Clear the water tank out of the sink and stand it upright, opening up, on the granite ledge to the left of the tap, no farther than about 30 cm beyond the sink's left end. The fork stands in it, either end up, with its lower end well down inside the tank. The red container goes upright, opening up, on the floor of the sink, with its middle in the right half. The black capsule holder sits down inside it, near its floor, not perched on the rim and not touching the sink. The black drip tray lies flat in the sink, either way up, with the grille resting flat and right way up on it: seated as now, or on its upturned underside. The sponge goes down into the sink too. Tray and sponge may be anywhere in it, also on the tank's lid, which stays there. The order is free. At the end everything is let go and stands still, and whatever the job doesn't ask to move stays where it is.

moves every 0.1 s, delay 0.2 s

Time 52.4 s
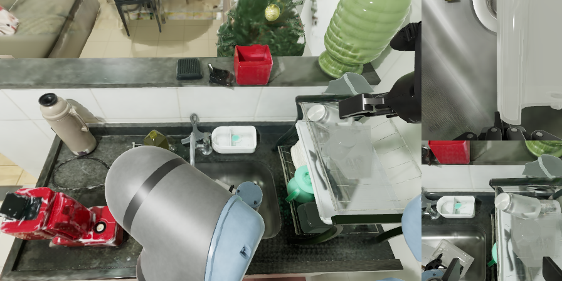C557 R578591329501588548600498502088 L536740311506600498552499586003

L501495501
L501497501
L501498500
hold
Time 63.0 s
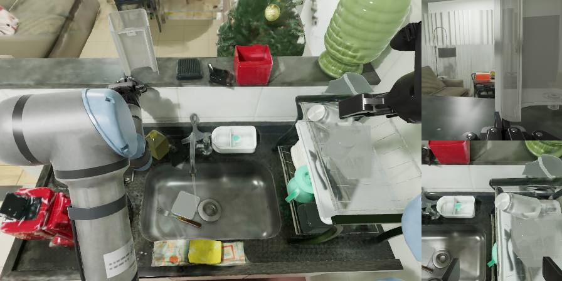C557 R578591329501588548600498502088 L429645418477500597597501523003

L500503500
L500502500
hold
hold
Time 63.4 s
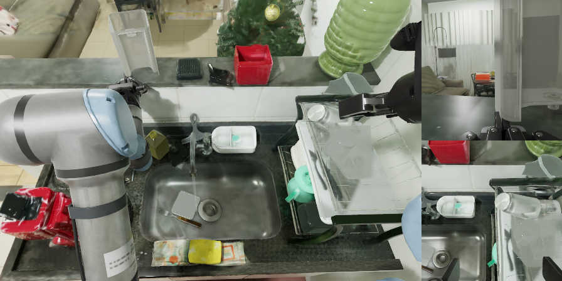C557 R578591329501588548600498502088 L429646419477500597597500523003

hold
L500501500500500500540
L500501500500500500540
L500501500500500500540
L500500500500500500540
L500499500500500500540
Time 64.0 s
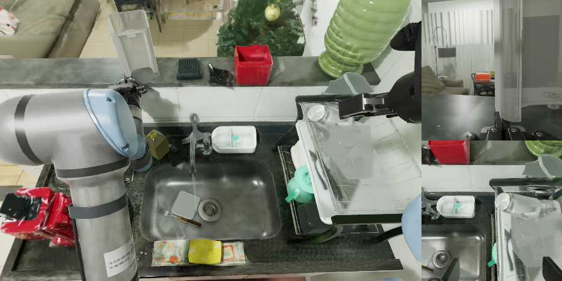C557 R578591329501588548600498502088 L429646419477500597597500523011

L500499500500500500528
L500499500500500500513
L500499500500500500512
L500499500500500500508
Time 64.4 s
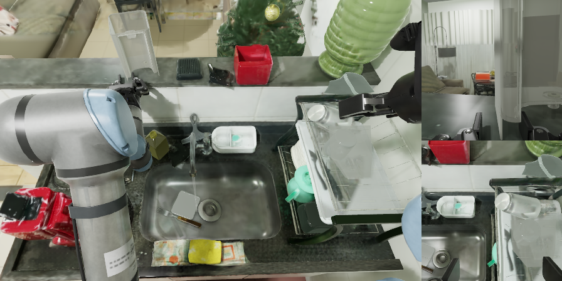C557 R578591329501588548600498502088 L429646419477500597597500523048

hold
hold
hold
hold
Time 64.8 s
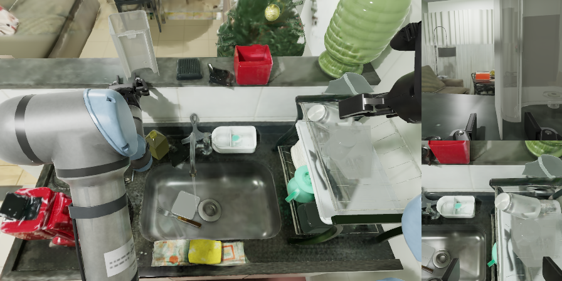C557 R578591329501588548600498502088 L429646419477500597597500523055

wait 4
L502500494497500499500
L503500488494500498500
L505500483491500497500
L504500485492500498500
L505499483491500498500
L505498482491500498500
